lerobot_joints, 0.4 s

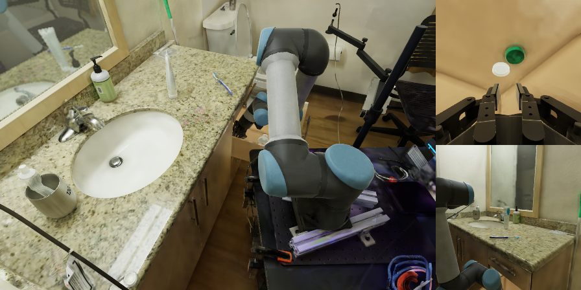R joints -273 -20 93 -152 -61 69, 583 221 -351, -14 50 -86, -97 -26 0, 25. Camera -353 322 618, 67 -1 -74, -1 -100 0
{"j1.pos": -273.4, "j2.pos": -19.7, "j3.pos": 93.2, "j4.pos": -152.5, "j5.pos": -60.6, "j6.pos": 68.9, "grip.pos": 29}

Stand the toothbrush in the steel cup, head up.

{"j1.pos": -274.8, "j2.pos": -23.0, "j3.pos": 93.4, "j4.pos": -148.0, "j5.pos": -60.8, "j6.pos": 66.6, "grip.pos": 29}
